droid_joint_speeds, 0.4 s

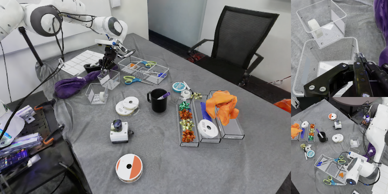R joints 18 69 -1 -52 -8 67 -3, 515 122 76, -73 -38 -57, -39 92 -11, 3. Camera 269 -715 621, 40 62 -68, 81 -58 -5

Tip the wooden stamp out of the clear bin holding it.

[0.00, 0.00, 0.00, 0.00, -0.01, 0.00, 0.01, 0.57]
